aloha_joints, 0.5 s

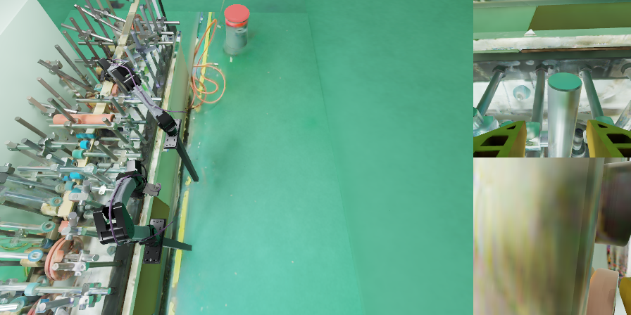R joints -41 147 115 -18 0 48, 477 -733 879, 49 -44 -76, -87 -13 -48, 93. L joints -76 85 49 -48 -14 106, 100 75 926, 26 -2 -97, 3 100 -2, 39. Camera -406 389 2034, 1 -42 -91, -100 -2 0
[-1.325, 1.492, 0.849, -0.845, -0.246, 1.848, 0.42, -0.723, 2.566, 2.014, -0.306, 0.001, 0.831, 1.00]

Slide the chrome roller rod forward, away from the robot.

[-1.320, 1.535, 0.805, -0.784, -0.252, 1.862, 0.43, -0.722, 2.576, 2.037, -0.320, 0.001, 0.832, 1.00]
